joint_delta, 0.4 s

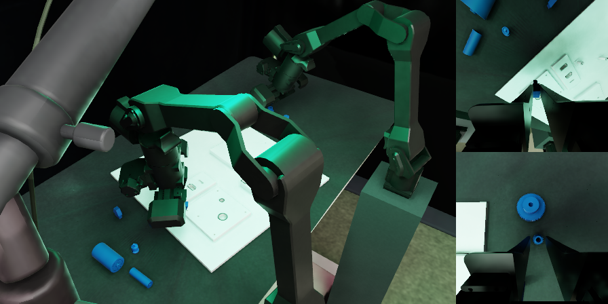R joints -11 106 68 -26 0 0, 419 -331 42, 43 -9 -90, -20 -98 0, 26. L joints -8 102 80 -65 9 -47, 329 172 94, 3 -17 -98, 62 -77 15, 9. Camera -68 533 652, 46 -62 -63, -80 -60 0

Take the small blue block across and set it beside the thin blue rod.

R500500500500500500501 L534622600396443740491
